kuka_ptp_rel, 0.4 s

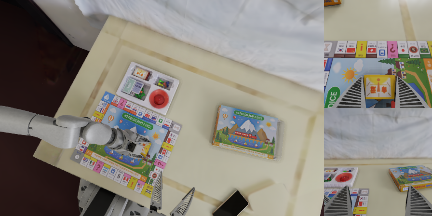R joints -127 4 8 -163 4 -16 5, 345 -265 208, 94 -2 -34, -2 -100 1, 119. L joints -19 38 92 -113 -51 52 -21, 393 -96 34, 0 -49 -87, -100 0 0, 66. Camera 453 -159 878, 18 8 -98, 40 -91 0

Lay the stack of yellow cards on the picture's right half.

R: GRIP(119.2)
L: PTP_REL {A1 0.37, A2 -0.18, A3 0.51, A4 0.65, A5 0.61, A6 -0.69, A7 -0.02}
L: GRIP(63.2)
